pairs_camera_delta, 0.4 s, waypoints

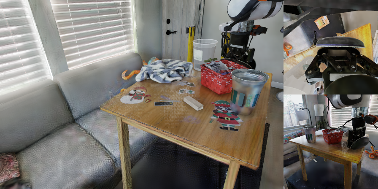R 442 -131 845, 9 87 49, 53 37 -76, 75. Camera 334, -6 -88 -47

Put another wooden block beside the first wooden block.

position x=-6 y=-88 z=-47 rotation rx=-0.1 ry=+0.0 rz=-0.1 grip=-41
